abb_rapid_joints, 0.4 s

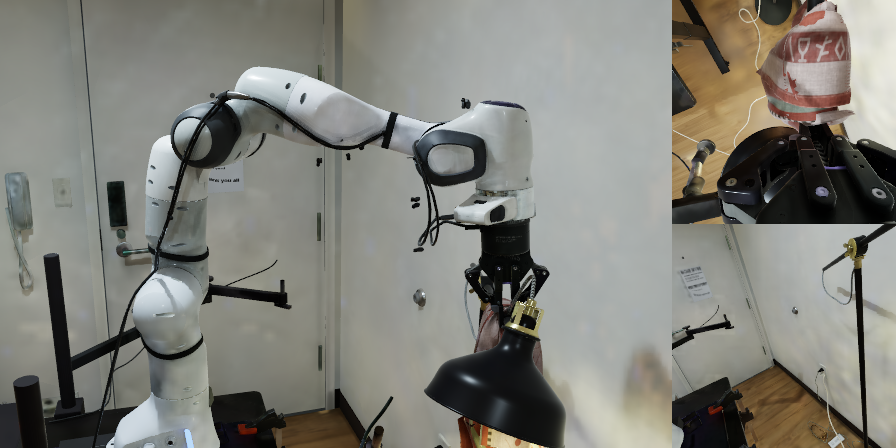R joints -16 5 -17 -100 -1 110 80, 515 -334 419, 6 -9 -99, 91 -40 9, 16. Camera -24 -1216 850, 26 93 -26, 96 -27 0
MoveAbsJ [-15.7,5.3,-17.0,-99.9,-1.3,110.3,80.0], vmax, fine, tool0;
g_MoveTo 15.8;

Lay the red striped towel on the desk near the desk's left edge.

MoveAbsJ [-17.0,13.5,-17.1,-89.9,3.7,108.8,70.5], vmax, fine, tool0;
g_MoveTo 0.2;
